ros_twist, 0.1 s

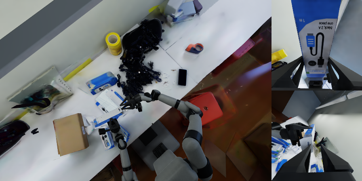R 479 -33 332, 24 96 13, 70 -26 67, 29. L 485 69 326, 67 -32 67, -68 7 73, 61. Camera 392 -71 1295, 11 -10 -99, -66 -75 0

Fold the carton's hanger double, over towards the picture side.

right_twist: {linear: {x: 0.009, y: 0.043, z: -0.005}, angular: {x: 0.02, y: 0.01, z: 0.01}}
right_gripper: {position: 0.032}
left_twist: {linear: {x: 0.000, y: 0.000, z: 0.000}, angular: {x: 0.00, y: 0.00, z: 0.00}}
left_gripper: {position: 0.046}
